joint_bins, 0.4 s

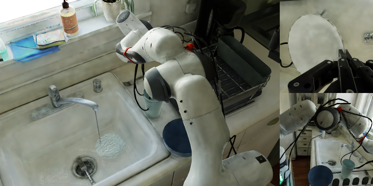R joints -25 54 -9 -66 -27 121 7, 620 -485 68, -19 -46 -87, 32 80 -50, 3. Camera -56 425 1071, 44 -51 -74, -76 -65 0

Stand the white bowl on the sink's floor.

140 119 128 119 126 123 137 0
